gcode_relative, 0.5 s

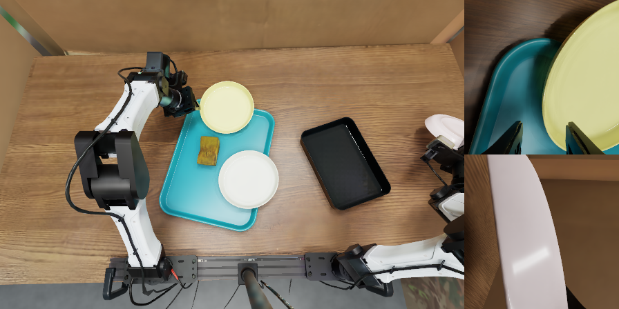R 320 -599 138, 87 -46 -19, 17 -8 98, 14. L 478 170 71, 24 -38 -89, 8 -91 41, 31. Camera 66 36 788, 33 1 -94, -2 -100 -2

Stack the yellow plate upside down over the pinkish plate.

T1 G91 G1 X8.7 Y-2.2 Z-28.8 A-2.3 B-3.7 C0.0 S0.0
T2 G91 G1 X1.8 Y-9.4 Z-18.9 A0.3 B0.8 C-0.1 S30.9
